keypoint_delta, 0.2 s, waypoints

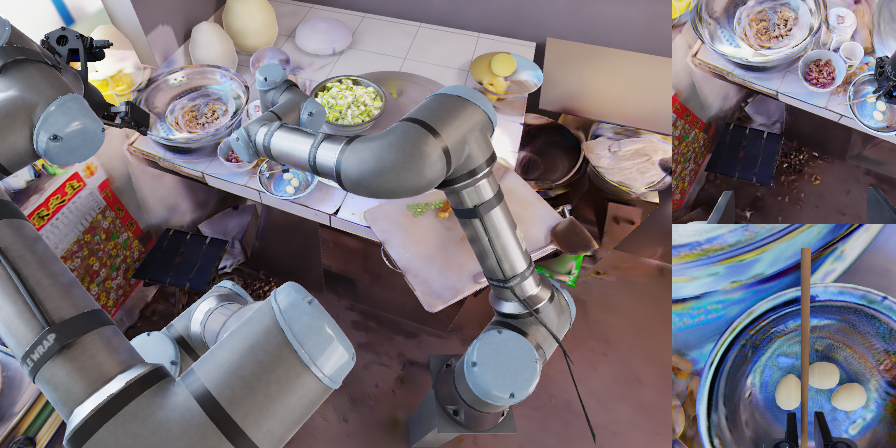R -162 873 814, -1 100 0, 26 0 -97, 16. L -405 505 564, 0 88 47, 100 0 1, 88. Camera 940, -1 82 57, 100 1 0

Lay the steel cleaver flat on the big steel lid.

R500477500499500504501500496
